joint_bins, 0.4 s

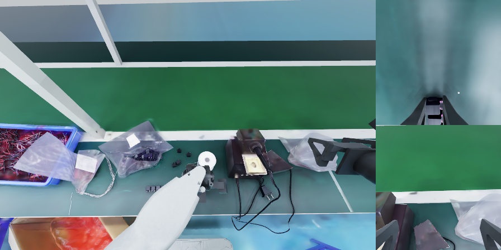R joints 29 -44 -5 126 -55 -32 -27, 470 -360 257, 83 -1 -56, -2 -100 -1, 89. L joints 5 13 -42 -93 -76 40 87, 391 -3 15, 1 0 -100, -100 3 -1, 17. Camera 305 23 605, 54 0 -84, -1 -100 0

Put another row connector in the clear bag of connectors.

128 128 128 128 128 128 128 255 133 136 128 107 121 134 155 0
